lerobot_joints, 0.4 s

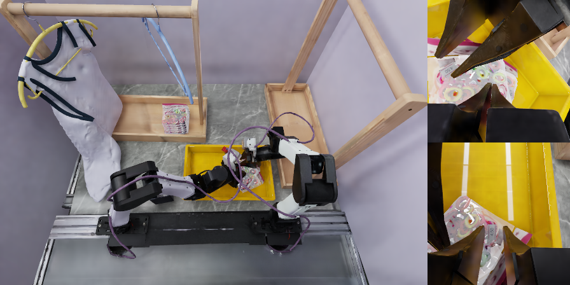R joints -1 92 45 -40 -64 -90, 251 -172 63, 3 90 -44, 100 -1 5, 25. L joints -72 114 54 41 -14 -32, 194 -178 72, 54 -79 -31, -66 -62 43, 2. Camera -123 -39 936, 47 -2 -88, -1 -100 1
{"right_j1.pos": -1.1, "right_j2.pos": 92.2, "right_j3.pos": 45.0, "right_j4.pos": -40.4, "right_j5.pos": -63.5, "right_j6.pos": -89.8, "right_grip.pos": 29, "left_j1.pos": -71.8, "left_j2.pos": 113.7, "left_j3.pos": 53.8, "left_j4.pos": 41.0, "left_j5.pos": -14.4, "left_j6.pos": -31.8, "left_grip.pos": 3}

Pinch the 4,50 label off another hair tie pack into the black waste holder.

{"right_j1.pos": -1.1, "right_j2.pos": 92.5, "right_j3.pos": 45.3, "right_j4.pos": -40.4, "right_j5.pos": -63.0, "right_j6.pos": -89.5, "right_grip.pos": 30, "left_j1.pos": -71.9, "left_j2.pos": 114.3, "left_j3.pos": 52.7, "left_j4.pos": 41.8, "left_j5.pos": -14.3, "left_j6.pos": -31.2, "left_grip.pos": 2}
